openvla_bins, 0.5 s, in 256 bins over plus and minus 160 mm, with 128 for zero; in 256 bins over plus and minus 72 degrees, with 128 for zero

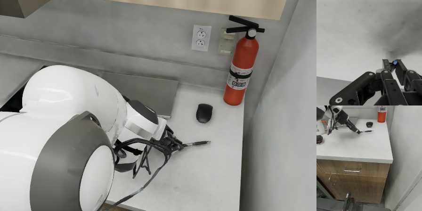R 72 141 900, 65 44 62, -21 -69 70, 13. Camera 764, 0 -71 -70

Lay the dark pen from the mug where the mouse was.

132 136 135 128 128 128 0
